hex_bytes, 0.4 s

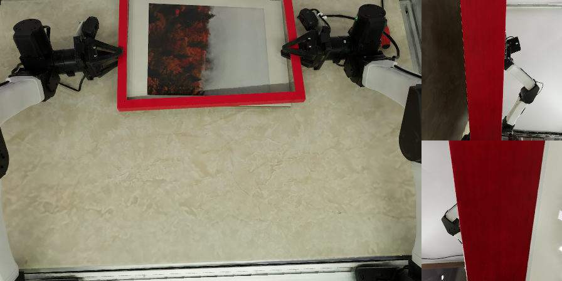R 186 703 409, -100 3 -3, 3 100 -1, 20. L -224 699 393, 98 8 17, 8 -100 2, 28. Camera 758, 0 97 25, 100 0 0

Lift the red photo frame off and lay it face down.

7F77FD7F18007EC806E818008037F6800800800B3A
